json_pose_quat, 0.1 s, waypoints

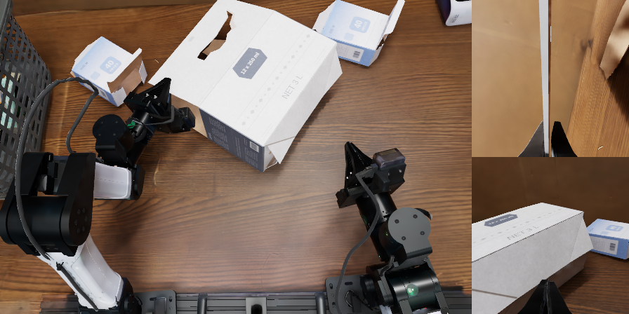R 242 -204 193, 98 21 -8, 19 -97 -14, 0. L 450 138 133, 88 -47 -7, -18 -20 -96, 2. Camera 9 -30 870, 33 4 -94, -7 -99 -7
{"right": {"position": [0.242, -0.204, 0.193], "rotation": [0.119, -0.734, -0.024, -0.668], "gripper": 0.000}, "left": {"position": [0.450, 0.138, 0.133], "rotation": [0.272, -0.457, 0.572, -0.624], "gripper": 0.002}}

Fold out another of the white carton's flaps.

{"right": {"position": [0.238, -0.162, 0.181], "rotation": [0.117, -0.742, -0.025, -0.660]}, "left": {"position": [0.435, 0.152, 0.158], "rotation": [0.382, -0.409, 0.592, -0.580], "gripper": 0.000}}
